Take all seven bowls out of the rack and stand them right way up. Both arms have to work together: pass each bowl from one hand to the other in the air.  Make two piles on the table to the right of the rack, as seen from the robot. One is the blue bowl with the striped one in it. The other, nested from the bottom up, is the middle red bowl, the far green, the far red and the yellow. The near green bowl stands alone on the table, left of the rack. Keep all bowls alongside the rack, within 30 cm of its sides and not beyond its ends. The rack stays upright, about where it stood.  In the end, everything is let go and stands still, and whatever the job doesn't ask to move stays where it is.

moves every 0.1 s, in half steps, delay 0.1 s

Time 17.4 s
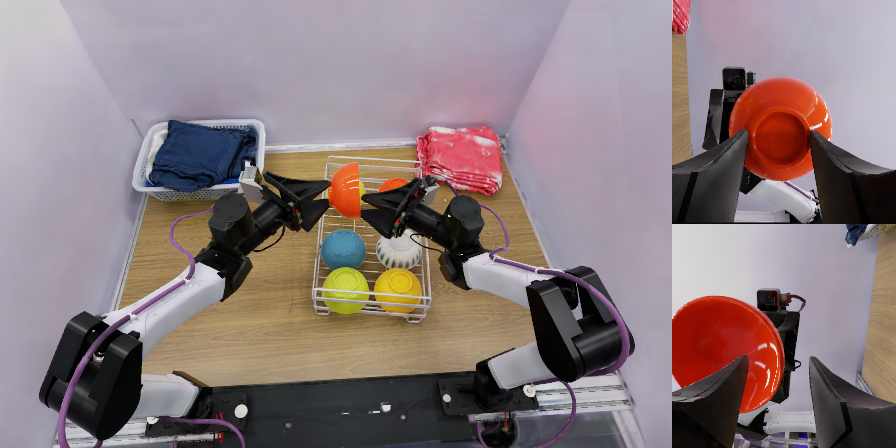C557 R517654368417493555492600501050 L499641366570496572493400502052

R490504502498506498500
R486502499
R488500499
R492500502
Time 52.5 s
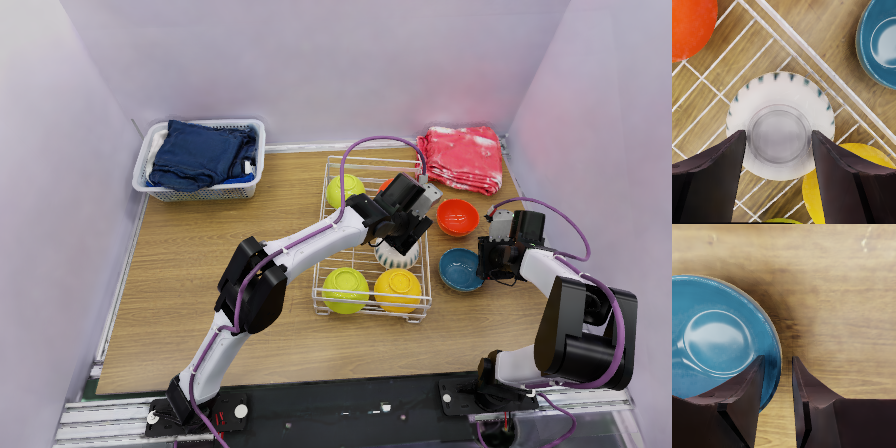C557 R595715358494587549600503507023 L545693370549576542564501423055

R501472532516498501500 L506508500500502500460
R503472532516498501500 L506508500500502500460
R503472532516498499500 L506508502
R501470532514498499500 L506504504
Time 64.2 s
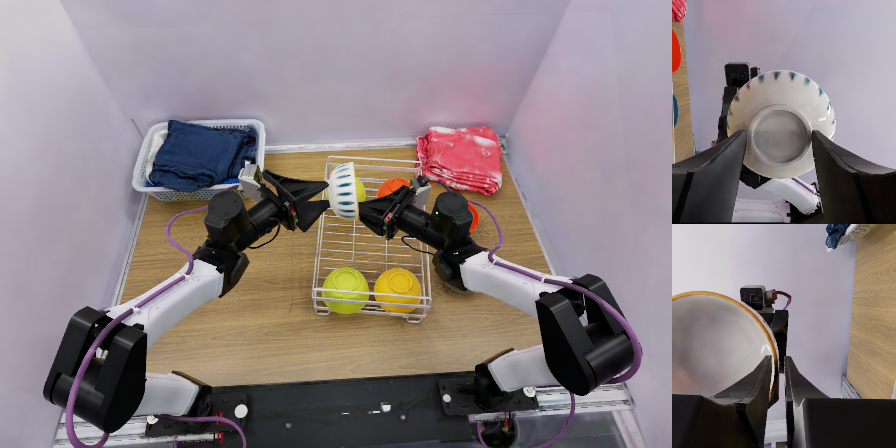C557 R512655367418502558502600499004 L498642366574496567493400501055

hold
R500496502
R500496502
hold
R500496502
R500496502 L500498500500500500515
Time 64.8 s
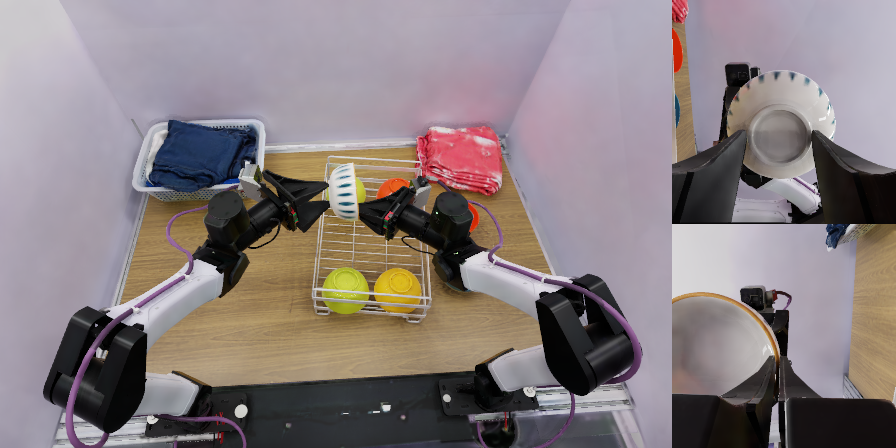C557 R512655367418502558502600498004 L498642366575496567493400501055

L500498500500500500515
L500498500500500500514
R498494500
R498492500 L500506500
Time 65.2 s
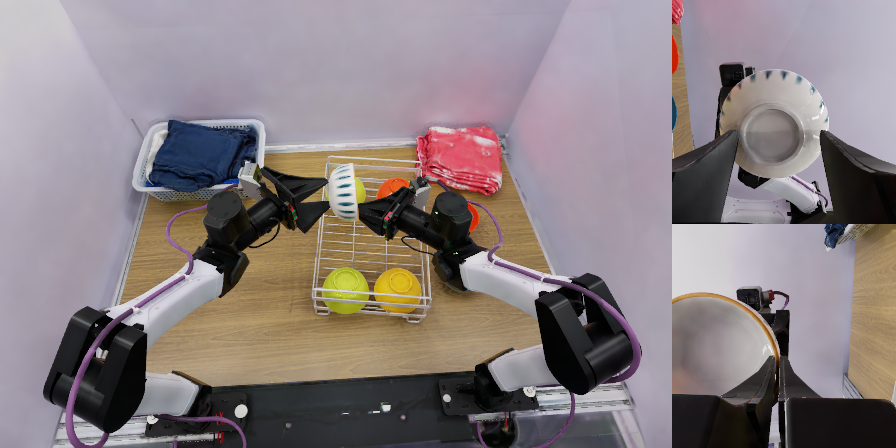C557 R512656367418503558502600498004 L498641366574494566492400499069

R500492500 L500506500
R500494500 L500506500
R504494500504500498497 L496508500
R508494500504500496497 L490508500
R526496499505500488497 L478510503496500504500
R540498498503500480497 L466512506498498506500
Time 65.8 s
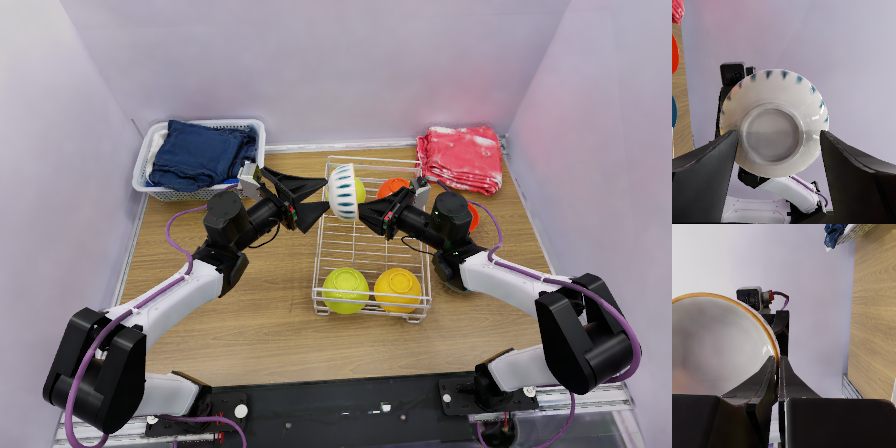C557 R512656367418503558502600498004 L497641366574494567492400500069

R564502495503498468497 L459518514499496516500
R575496489506496462497 L463530518499494526500
R581500482506492456497 L479548531500492540500
R581514476504490452497 L492552544502490550500
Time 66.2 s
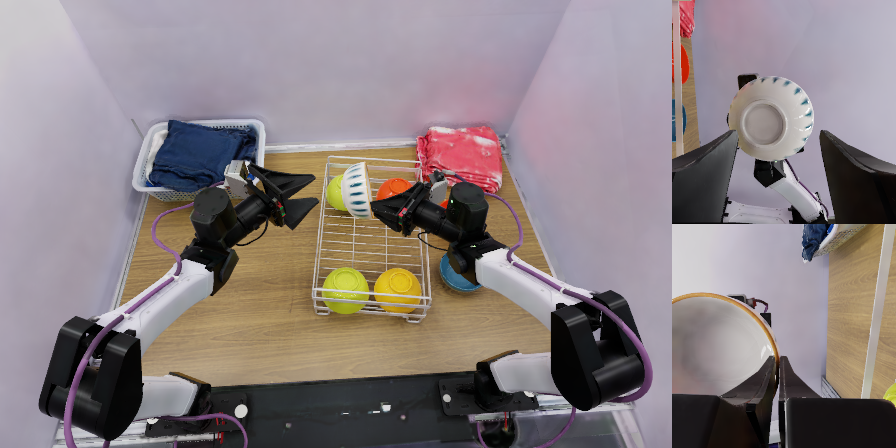C557 R522656370422513561516599500004 L491641368571497570497400499069

R579530470498488450497 L505556554503488556500
R580540468496488448497 L513572565501484562500
R580544464494486450497 L521594569499482566500
R580542460494486450497 L525604565497480568500
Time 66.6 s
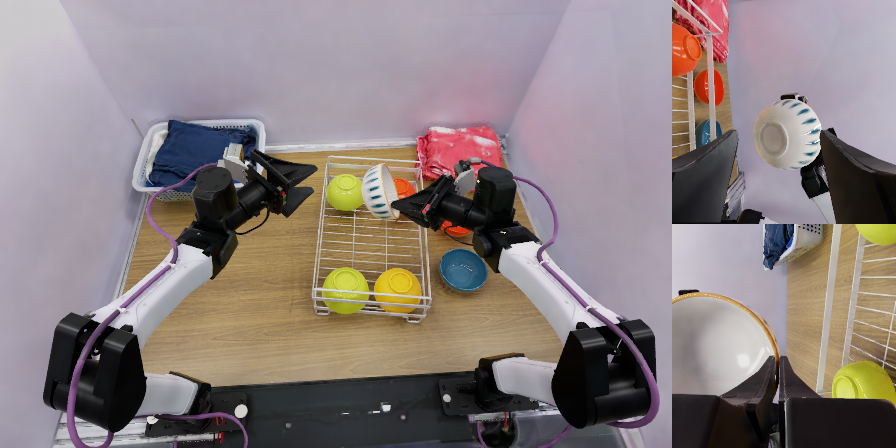C557 R536658371428529562539592502004 L491642376566508575518402494069

R578540458494486452497 L525600565497480568500
R576536455496486452497 L521592565499478568500
R576536455496484452497 L519586565501478568500
R578538458496486452497 L517588563501478568500
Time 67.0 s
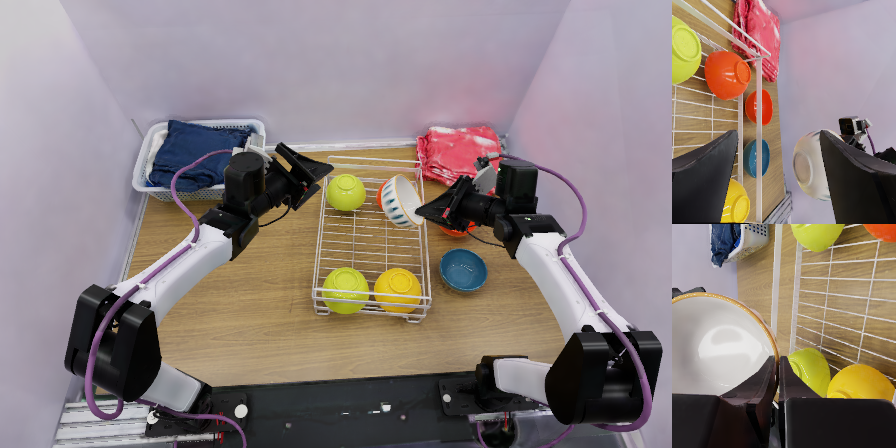C557 R551663369437548562562578503004 L497651386554525581547412496069

R580542462494488452497 L517590561501478568500
R580548464492490454497 L515590561501478568500
R580552464492490454497 L515590561501478568500
R580554466490492453497 L513588559501478570500
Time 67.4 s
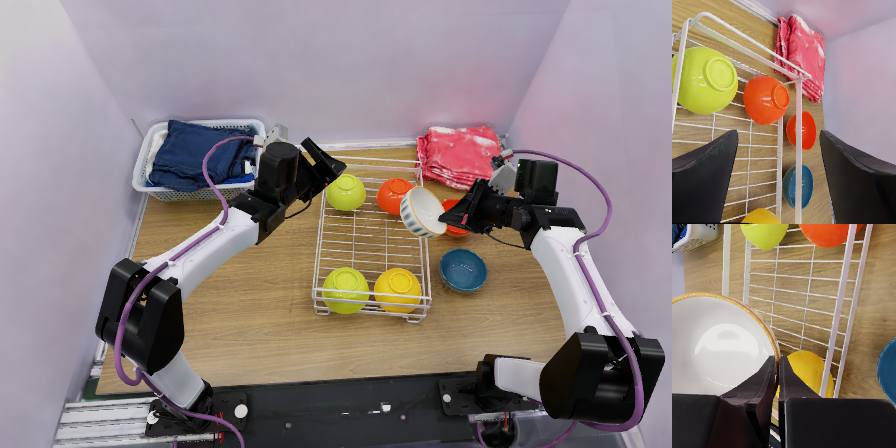C557 R564667368450560562579561505004 L502659395538535586569428498069

R578552466492492454497 L511586557501478570500
R578550470492492454497 L509586555501478570500
R577552472494492454497 L510586551501478570500
R577556472492492454497 L508588548501478570500
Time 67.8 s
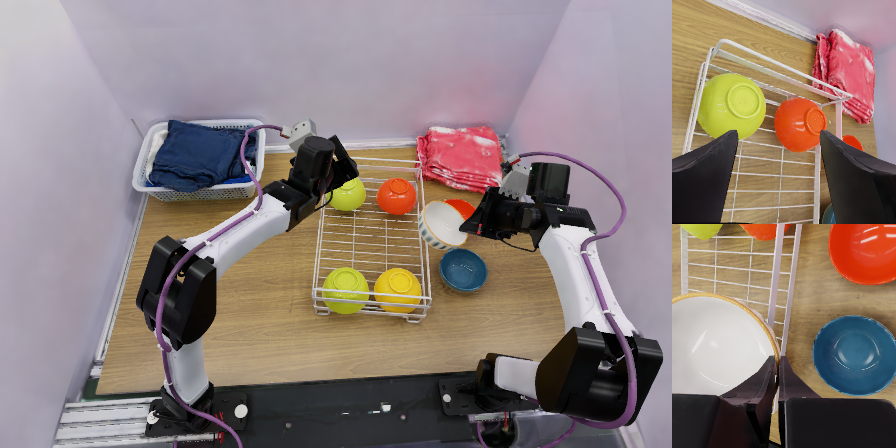C557 R575672366463569562590543506004 L507665403522539589584446502069

R573566471492494456497 L506590546501476570500
R570578467490494457497 L502590540499478570500
R550572468489496469497 L493576528497482556500
R541564474491496476497 L487570517496484552500
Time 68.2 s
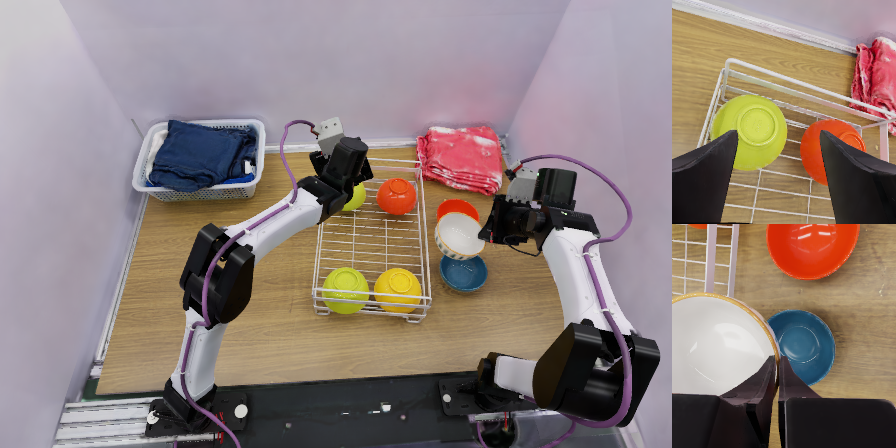C557 R588681364481577561598520506004 L512674412502539592595471510069

R533552482497496482497 L485560511496486546500
R529552483497496486497 L491552514498488542500
R523552483494496490497 L496556510496490538500
R513538485496496494497 L496556500493492532500
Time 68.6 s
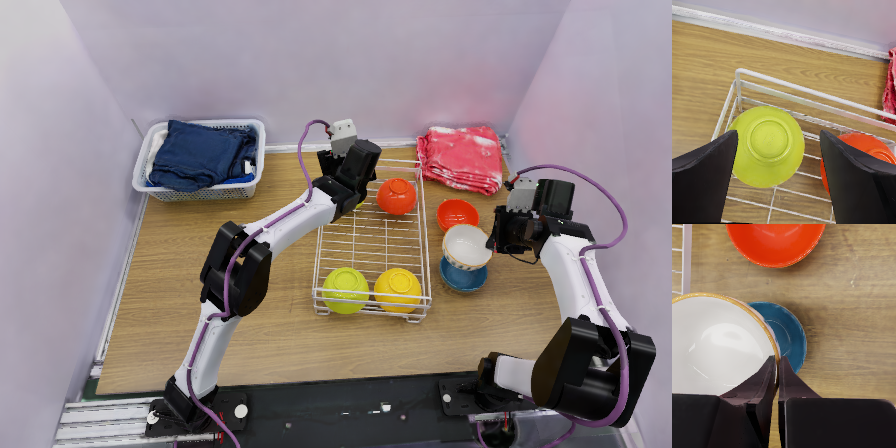C557 R592686363487578561599512507004 L511677414493536593597483514069

R509534486496496496497 L494554498493494528500
R505536484494498498497 L492548498493494526500
R505538482494498500497 L494546500493494524500
R503540480492498502497 L498548500493496524500
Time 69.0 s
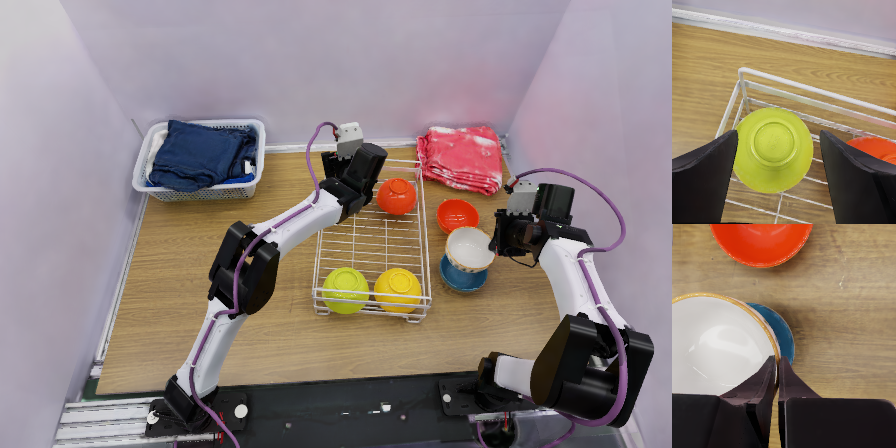C557 R595689364490578562599507508004 L511679416487535593598490517069

R503542480492498502497 L498552496493496524500
R501538480492498502497 L498552494491496524500
R499534482492498504497 L498548494493496522500
R497532482492498504497 L498544496493498520500
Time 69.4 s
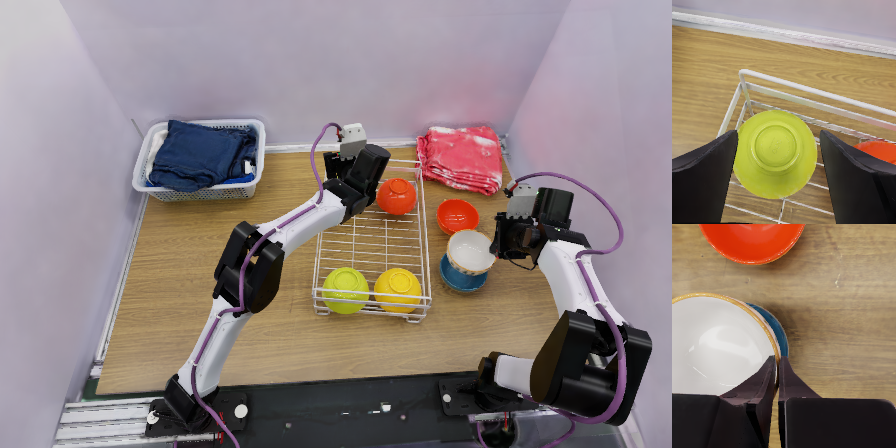C557 R596691364490578562600506507004 L511681416485534593598494519069

R495528482492498504497 L496542494493498518500
R493526480492498504497 L496540494493498516500
R491524478492498504497 L498542494491498516500
R491524478492498506497 L498542494491500516500
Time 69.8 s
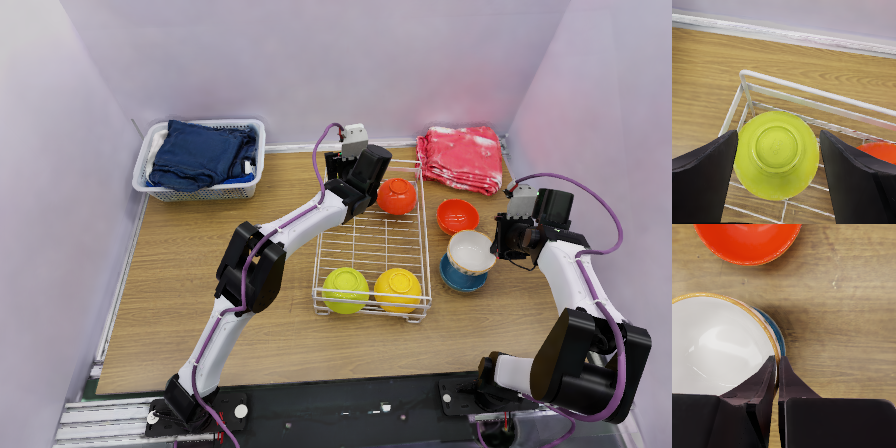C557 R596692364491578562600506507004 L511681417483534593598496519069

R491524478492498506497 L500542494491500514500
R493520480492498506497 L498540492491500514500
R493510486494498504497 L498528492494500510500
R492506492 L498512494498500506500
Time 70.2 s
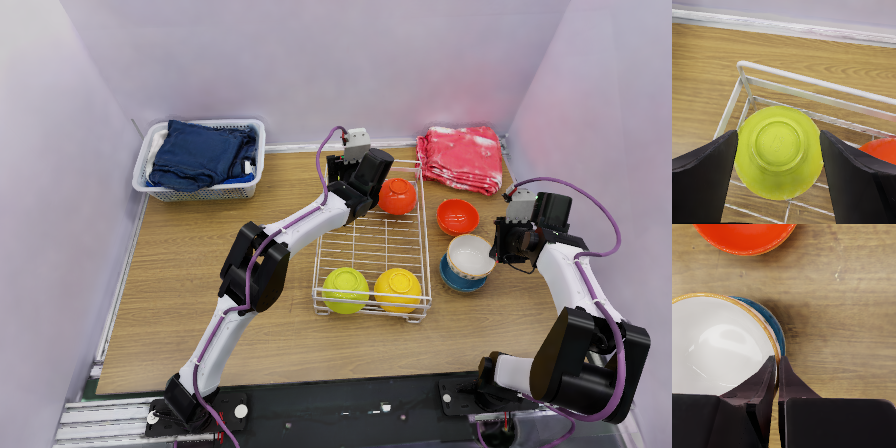C557 R597694362491579561600506507004 L512686416482536591598502519069

R490504492
R492504494 L496494500
R494502496 L498496500
R496502498 L498496500
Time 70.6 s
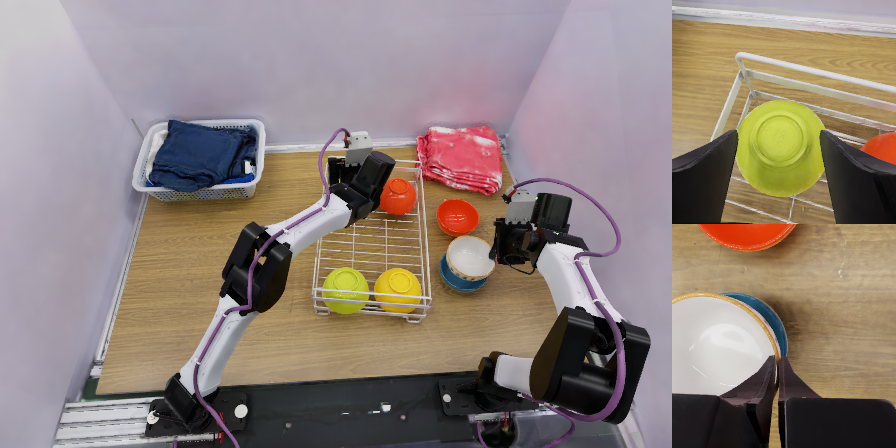C557 R596695362490580560599507508004 L511687416481536591598504519069

L498496500
L498496500
hold
L498496500
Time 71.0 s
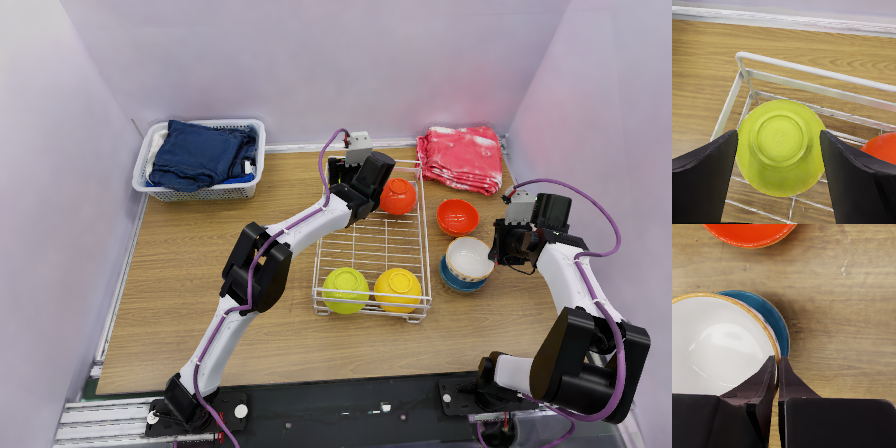C557 R596695361489580559599508508004 L511687416481536591598504519069

L500492500
L500488502
L500488502
L500490500
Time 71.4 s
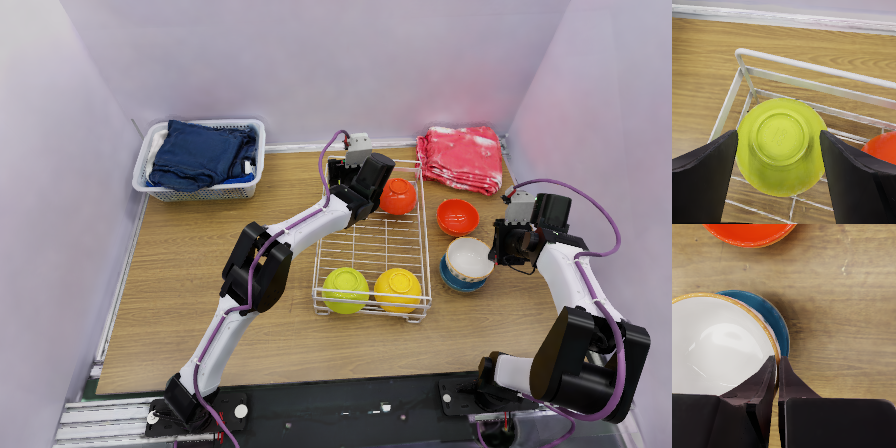C557 R596695361489580559599508508004 L511687416481536591598504519069

L502488500
L502490500
L500490500
L500490500
L500490500
R500506502 L500496500
R500512502 L500502500
R502526504 L502514498
R502536504 L502524498
R504534506 L502528498
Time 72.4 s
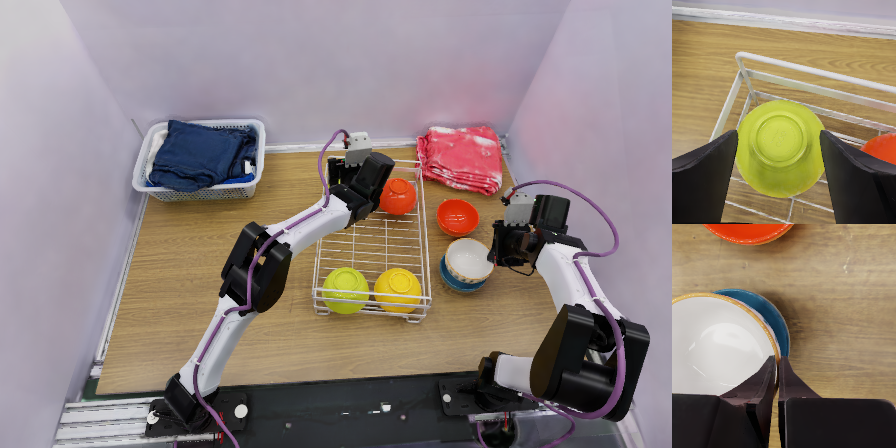C557 R595697361489581558599508508004 L511687416481535592598503519069

R504528508 L500524500
R505518512508500500497 L502522500
R503516514508500500497 L502524500
R501518512506500500497 L500524500
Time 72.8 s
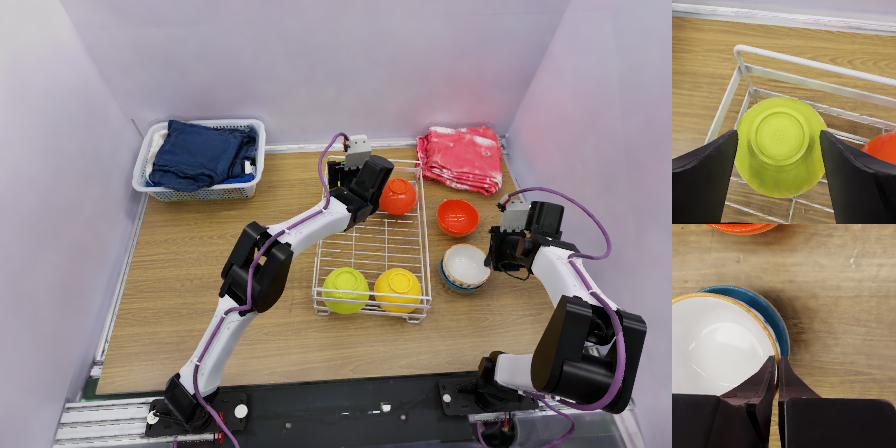C557 R595702361488581557599509508004 L511689415481535592598503519069

R504516510 L502524500
R504516508 L500526498
R502516506 L500524498
R502512506 L500524498
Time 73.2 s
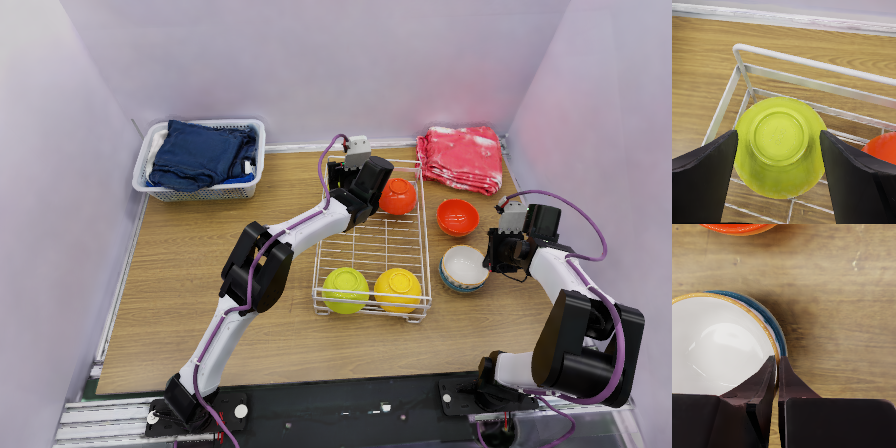C557 R595705361488581558599509508004 L511689416481535592598502519069

R504510504 L500522498
R504510500 L502518500
R504510498 L500520500
R504510498 L500520500
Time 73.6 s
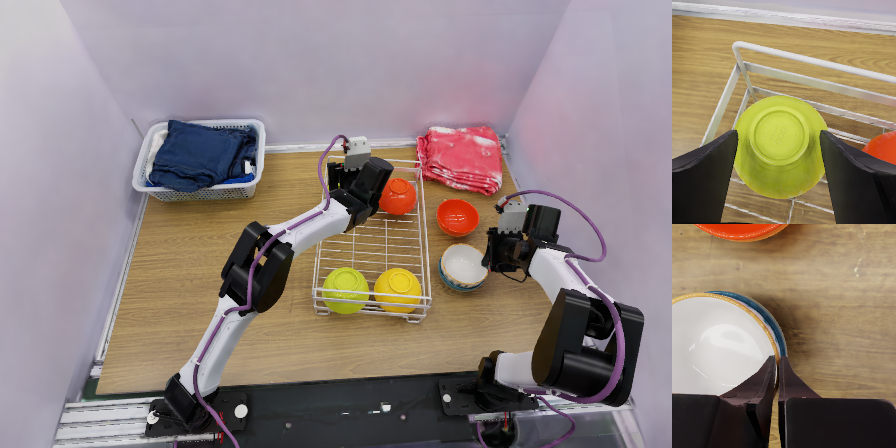C557 R595705362487579559599510509004 L511690416481535592598502519069

R506510498 L500520498
R506510498 L500518498
R506510496 L500516500
R506510494 L500514500
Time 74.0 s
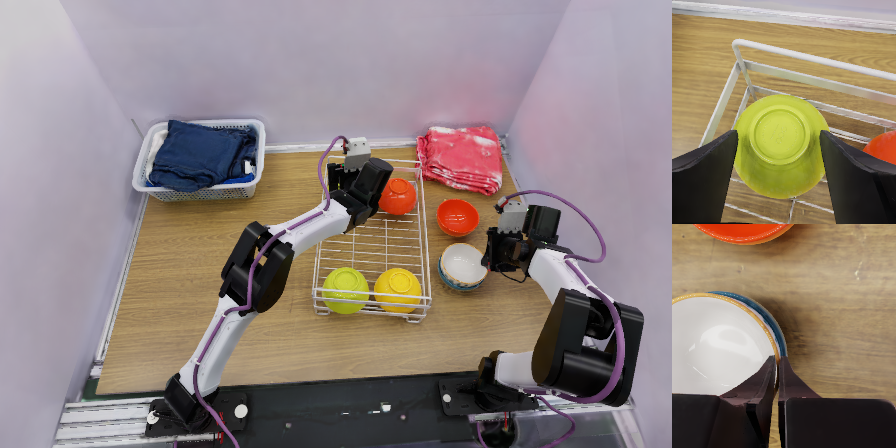C557 R595705363486579560599510510004 L511690415481535592598502519069

R506510494 L502512500
R506510492 L502512500
R506510492 L502512500
R506508492 L500512500
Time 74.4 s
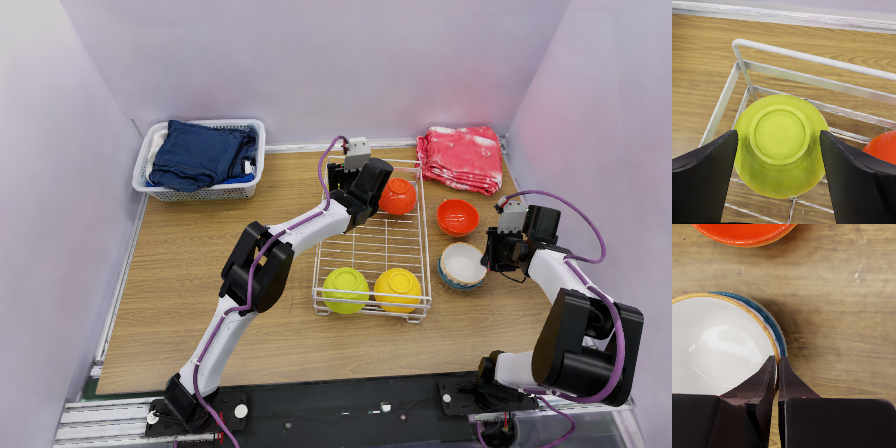C557 R595705363486578561599510510004 L511691415481535592598502519069

R504508492 L500510500
R504508492 L502506500
R504508492
R504508492
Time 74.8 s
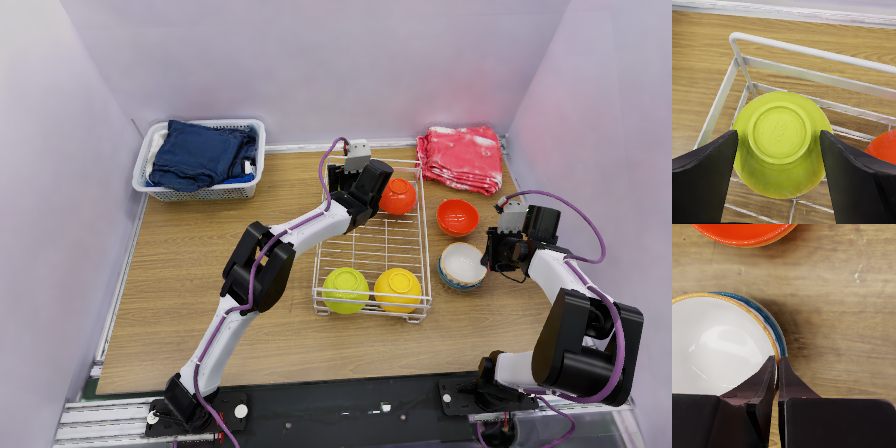C557 R595705363486578561599510510004 L511692415481536592598503519069

R504508492
R504508492 L500494500
R504508492 L500494500
R504508492 L500496500
R504508492 L500496500
R504508492 L500496500
R504508492 L500496500
R504508492 L500496500
R504508492496502498521 L500496500502500498460
R504508492496502498521 L500496500502500498460
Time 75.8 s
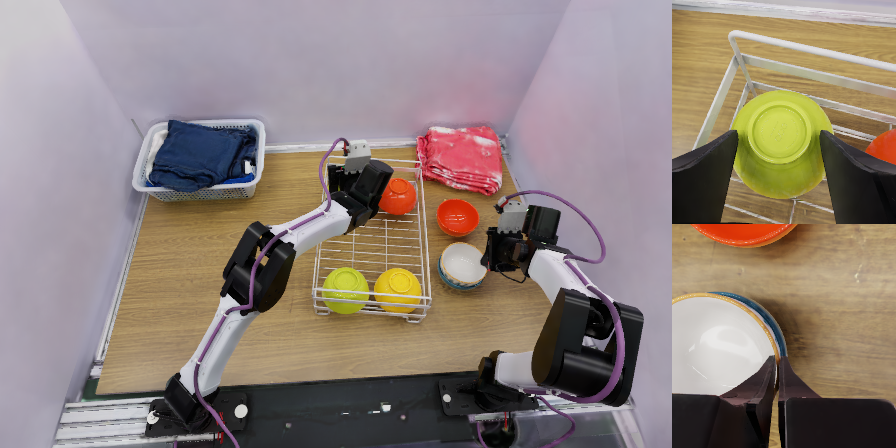C557 R595705363486578561599510510005 L511692415481535592598503519063

R504508492496502498518 L498498500500500500460
R500494500 L496506498498500502460
R500488504 L498504498498502502460
R498488504 L498504500498502500460
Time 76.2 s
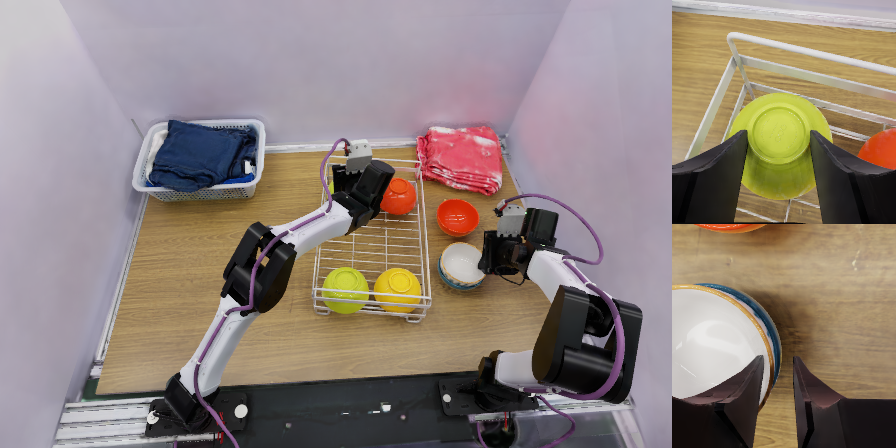C557 R596707362489580559599508507024 L512692415481534592598502519052

R498488504
R498486504 L500502500
R498482504 L500498502
R500468504 L504492500
R502454506 L508486498
R500434508504498504500 L514476493
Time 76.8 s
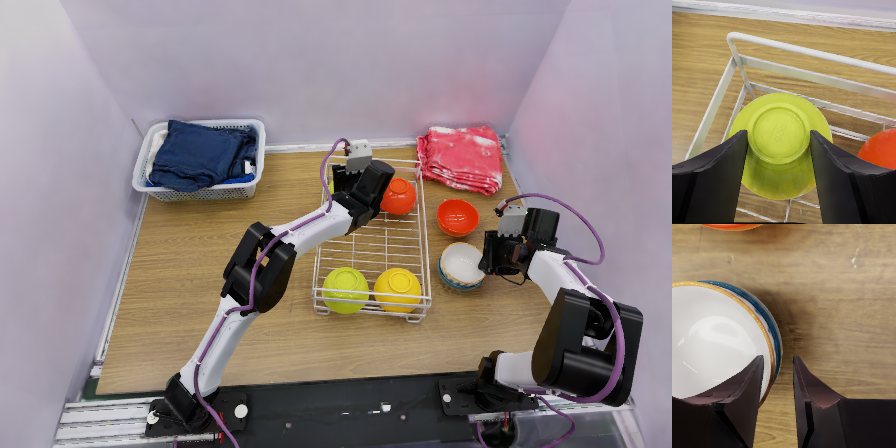C557 R596705361489580559599508507024 L512692415481534592598502519052

R496422508502498508500 L521464485
R482420503499496518500 L525444479
R470424501497496528500 L531424473
R450434496494496538500 L529400473504500492490
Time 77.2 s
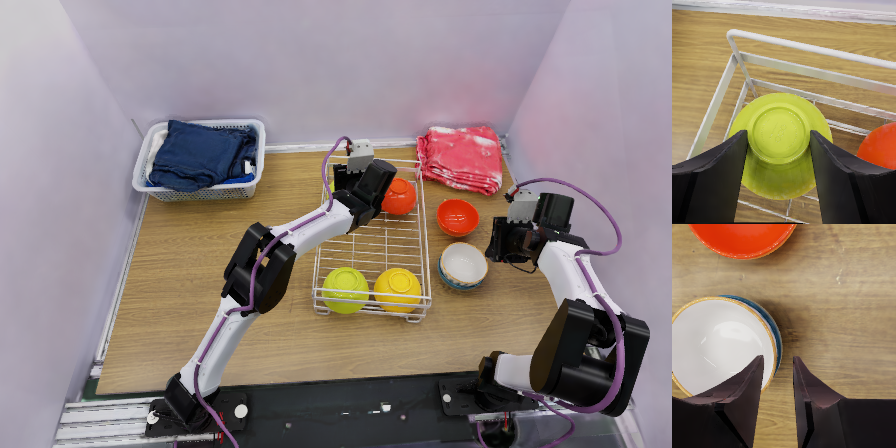C557 R597694364487578561599510507024 L513691413481537591598505518052

R436442493492498546500 L523380477509498486490
R424450496492500552500 L507374478509496474490
R416452498491500556500 L495362478512496463490
R412454502491500556500 L489354469515498447490
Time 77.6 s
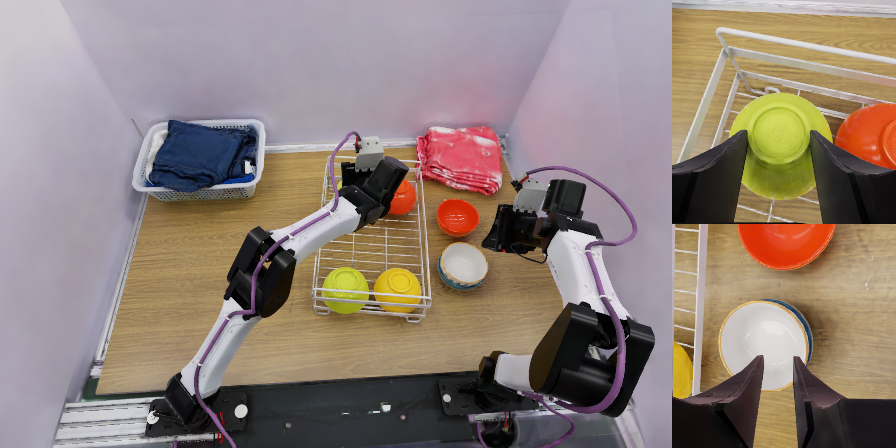C557 R590684364472575560595530507024 L517684409484540590599503516052

R408454506493498556500 L486354465517500437490
R406454508493498556526 L482374459517500433490
R405456510493498558526 L486390465517500427490
R407454512493498556518 L488404467518500425490
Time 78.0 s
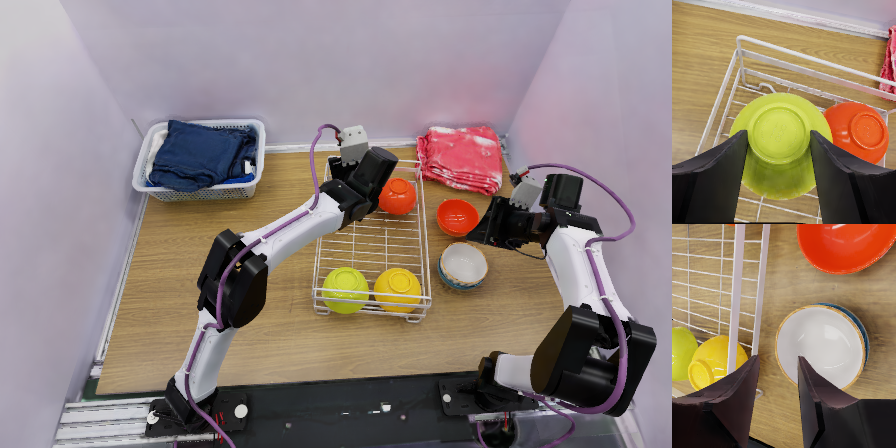C557 R579679364456568559586551505049 L514670401494541591597480515052

R409450514495498556500 L490408467518500425490
R409448518497498556500 L492402468518500423490
R411450520499498556500 L493394468520502421490
R409452518499498554500 L492390466522502421490
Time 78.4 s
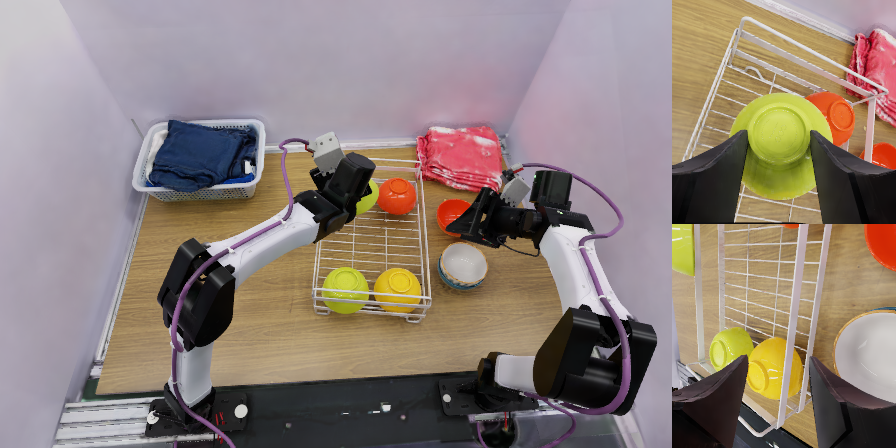C557 R569673366443559558574567504050 L510667394504541591589458515052

R409458514497498554500 L490390465522502421490
R409456512497500554500 L492392464520502421490
R413450512499500554500 L492394464520502421490
R413448512501500554500 L492398462520502421490
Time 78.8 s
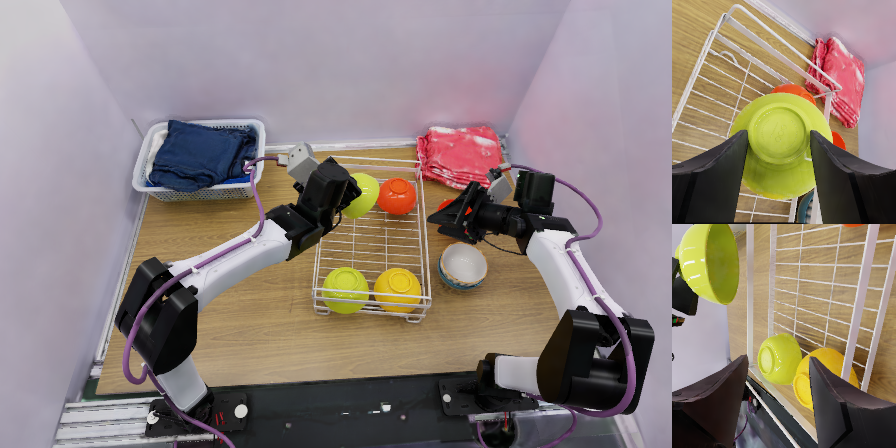C557 R556670368432546557556583501050 L507661386515536592573433514052

R415446514503500554500 L488400459520502421490
R415446514503500554500 L488400457520502421490
R415442516503500554500 L486398457520502421490
R417440516506500552500 L484398455520502421490
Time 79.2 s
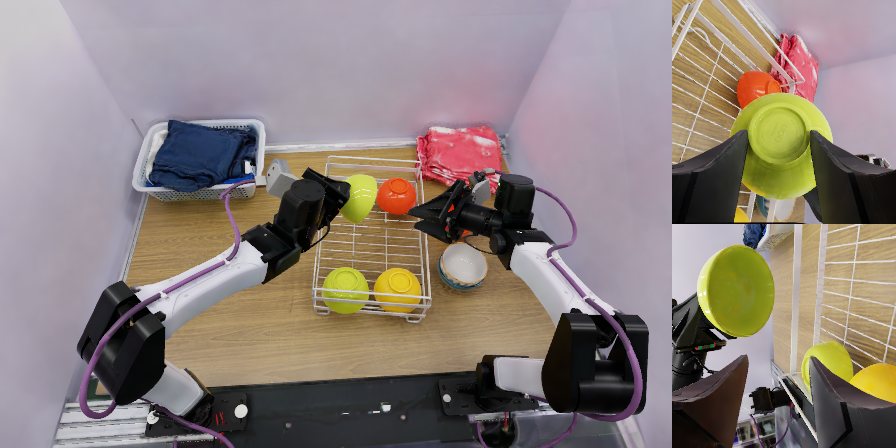C557 R544665369423530557535594499050 L504656378524528593551415512052

R423446518506500550500 L484402457520502423490
R447462518504504538500 L489410469519502437490
R457468518502506534500 L493416476519504443490
R463468514503506530500 L497422478516504449490
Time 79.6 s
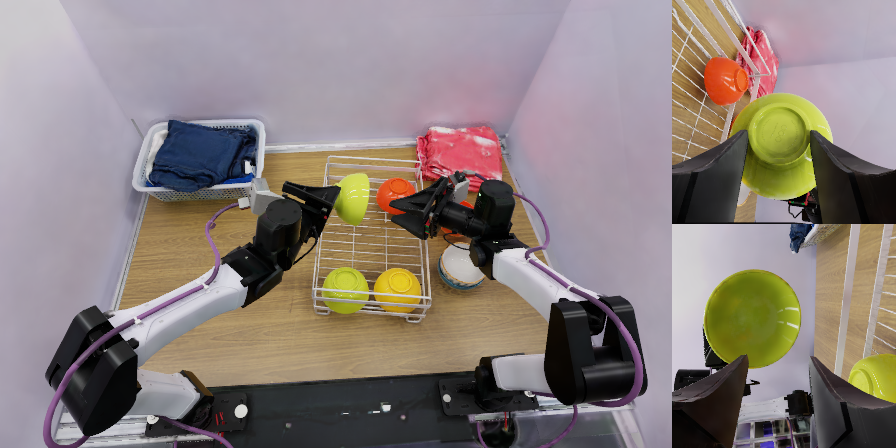C557 R533660370418513556515599499050 L500651371530518594527404509052

R461474512503504528500 L495430476516504453490
R466484508501504524500 L493430478516502457490
R478490507501504518500 L497430484516502465490
R484490507503504514500 L499434484516502467490
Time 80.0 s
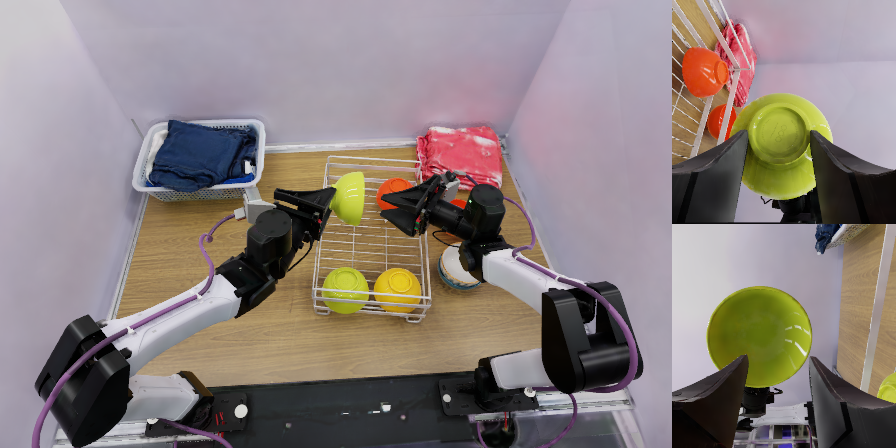C557 R528657371417504556503600499050 L499649368532512594513401508052

R484490505503504514500 L499438484513504469490
R480496505501502514500 L497444482513504471490
R476498503499502514500 L499444480513504471490
R482500503500502510500 L501442484513504473490
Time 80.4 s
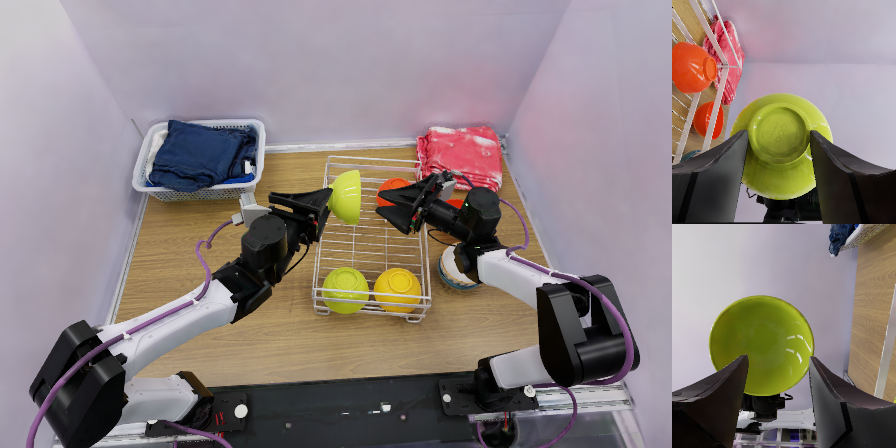C557 R526655371417498556498600500050 L497648367532509594506400507052

R486500501502504508500 L503442486513504475490
R490500502502504508500 L503444488513504477490
R490504502500502506500 L503448488513504481490
R492508502 L504450490513504483490
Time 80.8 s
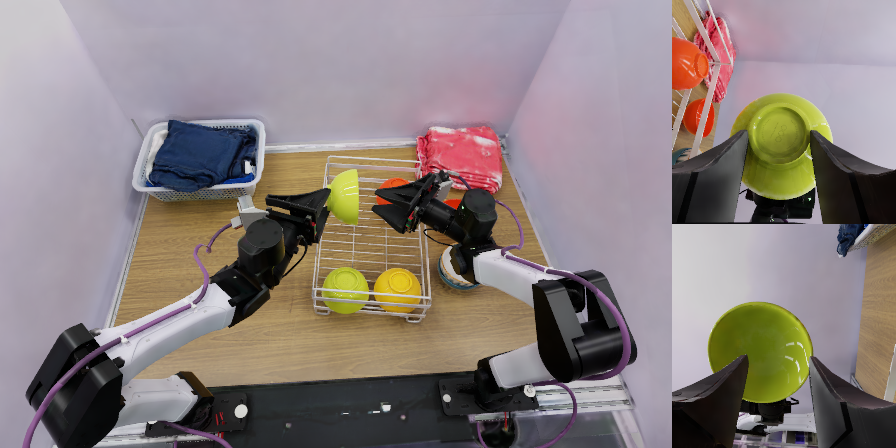C557 R524654372418495557494600500050 L497647366533506594501400506052

R494508500 L504450490513504483490
R494508500 L506450492513504485490
R494508500 L506452492511504484490
R494508500 L504456492511502486490
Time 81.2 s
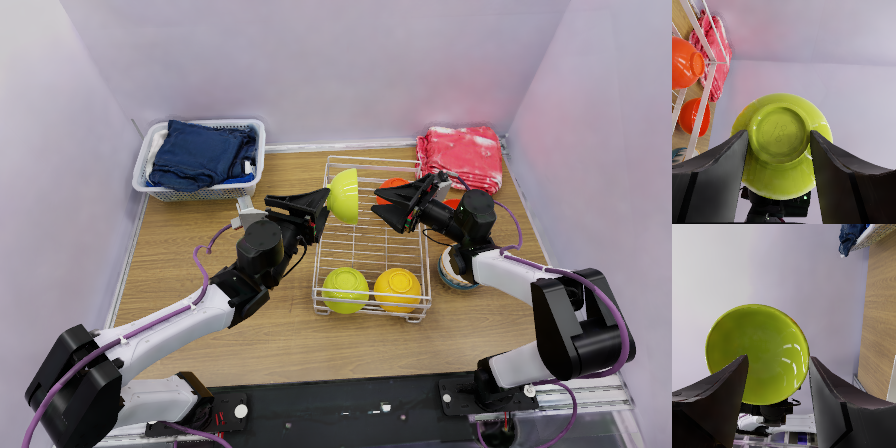C557 R524654372418495557493600500050 L497646365533505594499400505052

R498506500 L502464494508502490490
L502474498506500492490
L500488502
L502496502
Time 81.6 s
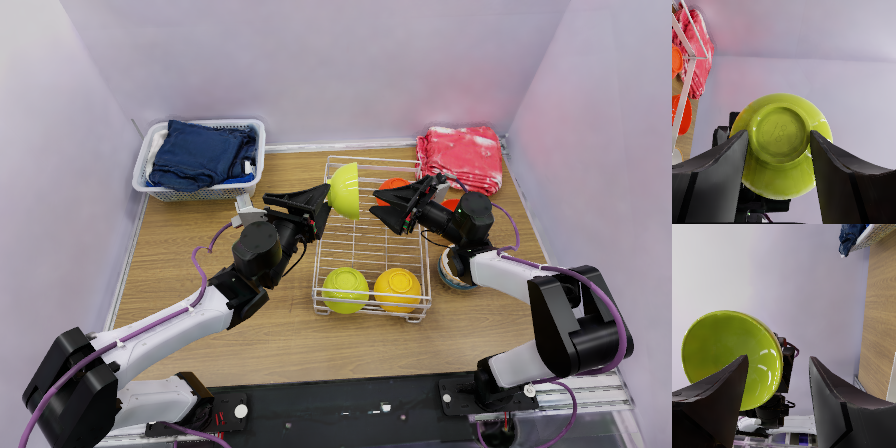C557 R523655372418494557493600499050 L497641364534499594494400501052

hold
L502502504
L500502504
L500502504
L500502504
L500502504
L500502504
L500502504
L500502504
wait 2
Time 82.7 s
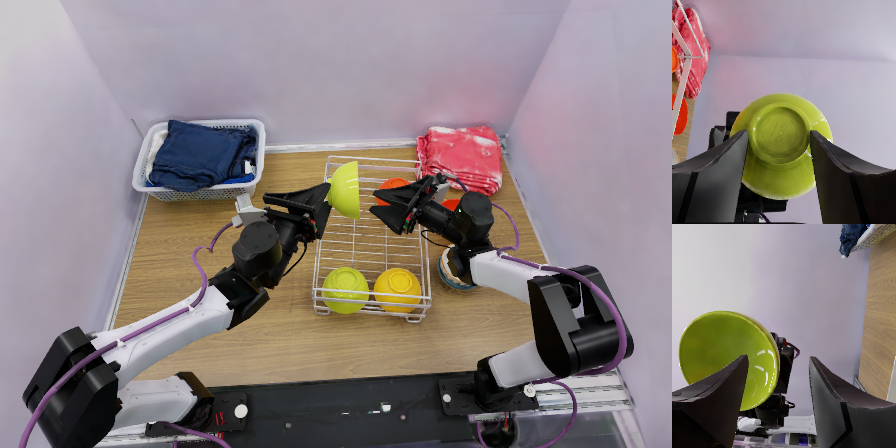C557 R524655372418494557493600500050 L498641364534498594493400500052

hold
hold
L500504500
hold
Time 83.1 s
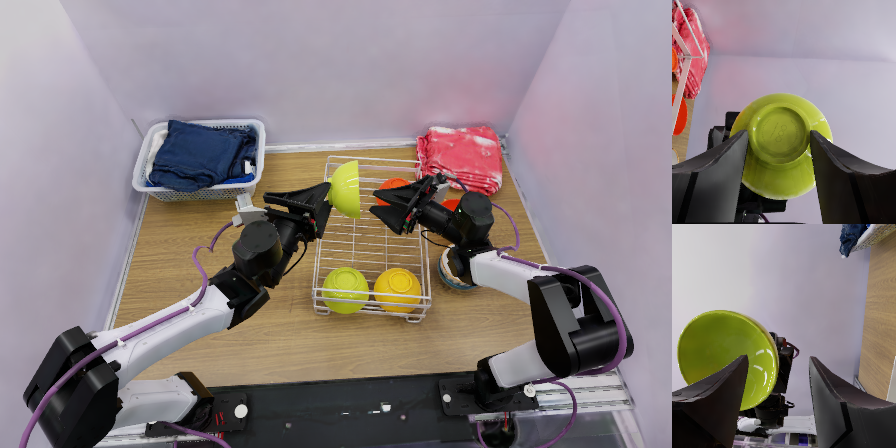C557 R524655372418494557493600500050 L498640364534498594493400500052

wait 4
R492500498
R486498495
R474496491
R467494486
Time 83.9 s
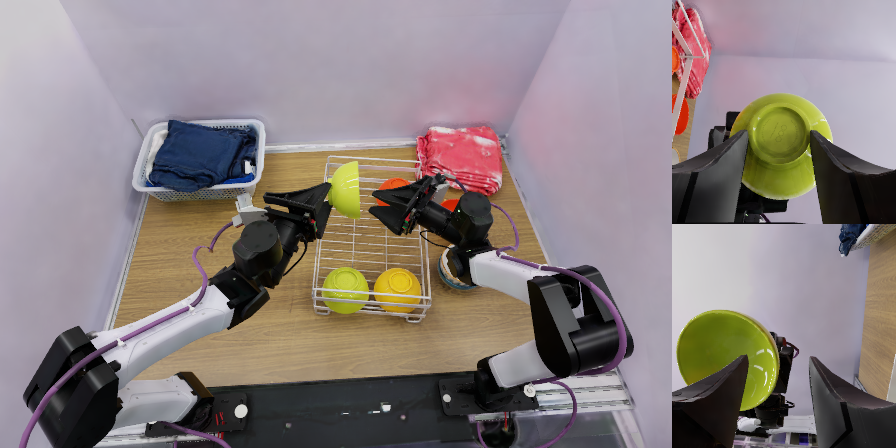C557 R522655371418495557493600499050 L498641364534498594493400501052

R467492488
R480490495
R486486497504506500500
R488486497506506500500
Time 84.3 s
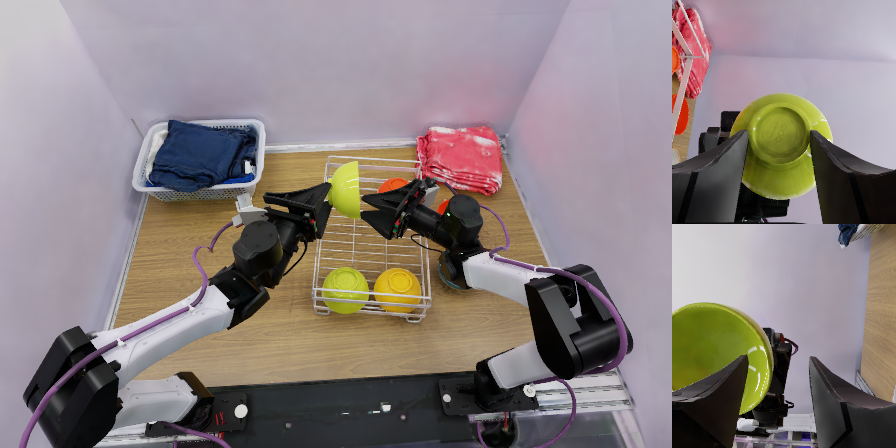C557 R518656369417496556493600497050 L498641364534498594493400501052

R484484495506504500500
R482482493506504500500
R486480493506504500500
R488480495508504500500
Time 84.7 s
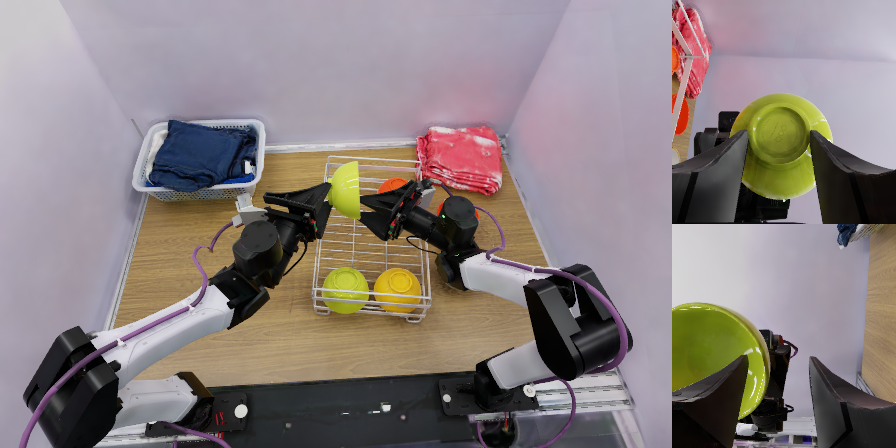C557 R515657368418497557493600496050 L498641364534498594493400501052

R490478496508502500500
R494476496510502500500
R496476498510502500500
R498476498510502502500
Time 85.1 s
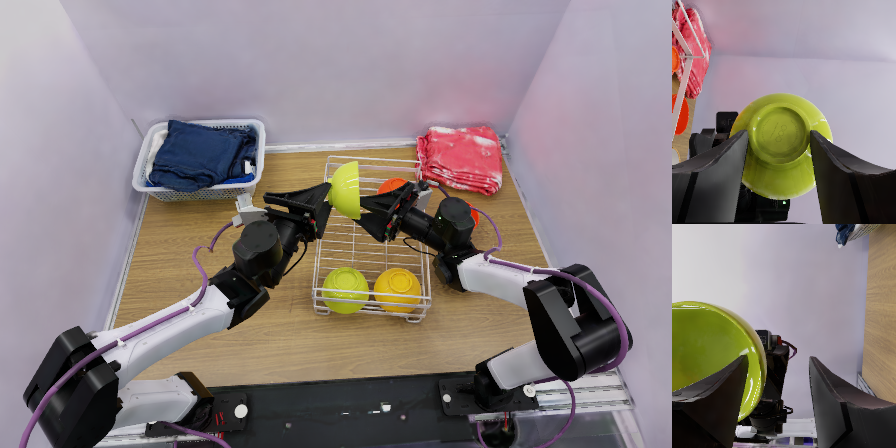C557 R514657368418497557493600495050 L498641364534498594493400501052

R498476498510502502500
R498476498510502502500
R498476498510502500500
R498476496510502500500
